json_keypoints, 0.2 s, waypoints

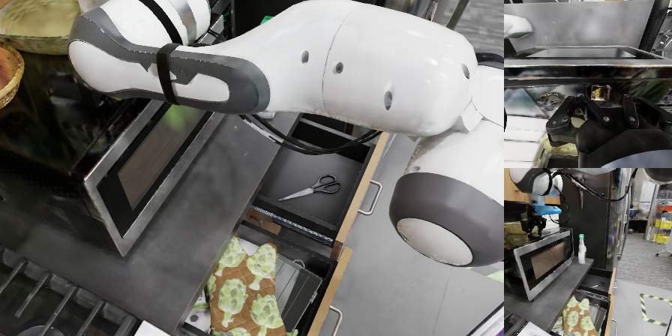R 747 270 325, 24 10 -96, -39 92 -1, 64. Camera 144 437 964, 44 -34 -83, -61 -79 0
{"arm": {"points": [718.2, 258.2, 440.8, 763.9, 231.5, 325.3, 731.0, 308.3, 324.7]}}

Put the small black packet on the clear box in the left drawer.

{"arm": {"points": [719.0, 257.4, 441.9, 755.9, 250.2, 326.0, 739.2, 289.3, 326.0]}}
